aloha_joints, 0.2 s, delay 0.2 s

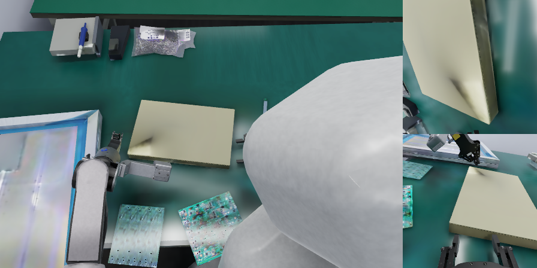R joints -40 52 -11 -103 20 -26 17, 296 -177 25, 64 70 -31, 76 -63 15, 52. L joints -27 32 44 -90 63 -11 -46, 530 80 39, 60 -36 -72, -39 65 -65, 3. Camera 41 178 852, 39 -32 -87, -63 -78 0
[-0.470, 0.550, 0.767, -1.576, 1.103, -0.187, -0.803, 0.04, -0.700, 0.915, -0.186, -1.793, 0.343, -0.451, 0.291, 0.74]

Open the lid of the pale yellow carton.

[-0.480, 0.518, 0.786, -1.528, 1.122, -0.183, -0.780, 0.04, -0.700, 0.915, -0.186, -1.792, 0.343, -0.451, 0.293, 0.75]
